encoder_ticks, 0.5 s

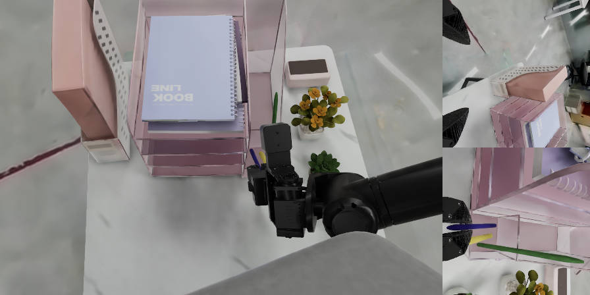R joints -81 -38 122 -120 -113 -18 -67, 432 -87 102, 59 2 -81, 3 -100 0, 9. L joints 25 26 73 -153 -5 78 -95, 265 448 373, 75 -29 -59, -36 -93 -1, 92. Camera 142 33 885, 41 -4 -91, -11 -99 0
1127,1611,3439,682,760,1849,1290,9,2334,2346,2875,310,1995,2932,965,92

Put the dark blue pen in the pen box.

1130,1611,3440,685,760,1848,1292,21,2334,2346,2875,310,1995,2932,965,92
